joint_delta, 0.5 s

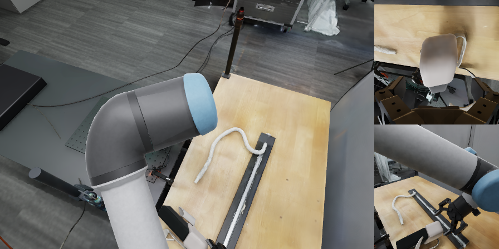R joints -225 -54 80 -71 -97 -33, 429 -275 117, -59 41 -70, -26 -91 -32, 85. Camera 379 -268 845, -20 47 -86, 91 40 0

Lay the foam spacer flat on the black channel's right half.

R530440506525495449501
